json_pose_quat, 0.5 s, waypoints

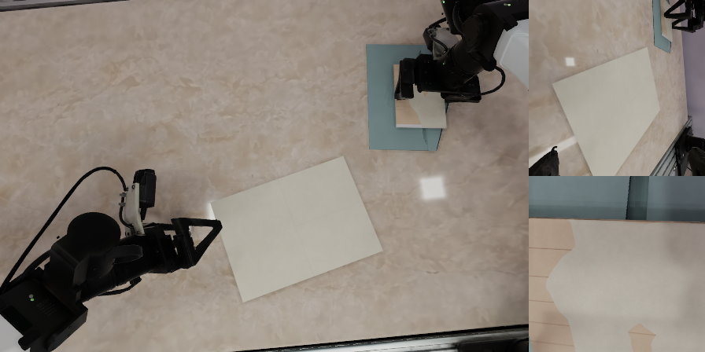R 473 -319 21, 4 13 -99, -10 -99 -14, 93. L 245 103 107, 35 -74 -57, -10 -63 77, 93. Camera 156 -6 752, 25 0 -97, -9 -100 -2
{"right": {"position": [0.473, -0.319, 0.021], "rotation": [0.068, -0.996, 0.052, -0.018], "gripper": 0.093}, "left": {"position": [0.245, 0.103, 0.107], "rotation": [0.427, 0.885, 0.034, 0.183], "gripper": 0.093}}

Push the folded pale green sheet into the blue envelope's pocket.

{"right": {"position": [0.474, -0.310, 0.018], "rotation": [0.078, -0.995, 0.060, -0.012], "gripper": 0.070}, "left": {"position": [0.246, 0.103, 0.107]}}
